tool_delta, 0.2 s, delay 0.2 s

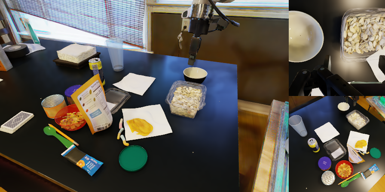R 190 306 646, -13 96 -24, -33 -27 -90, 81. Camera 463, -2 59 81, 100 3 0

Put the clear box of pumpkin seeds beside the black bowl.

R504499500498503503507
